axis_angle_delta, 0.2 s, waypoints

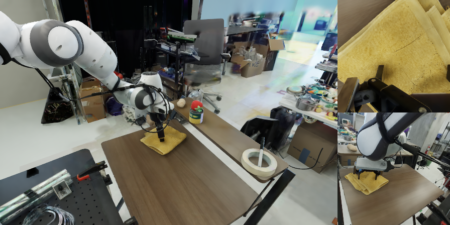R 668 273 19, 11 -5 -99, 35 94 -1, 89. Camera 286 -435 649, 44 73 -52, 85 -52 0

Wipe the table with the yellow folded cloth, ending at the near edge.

position: 1.1 1.0 -0.1; rotation: -0.11 -0.65 -0.75 1.7
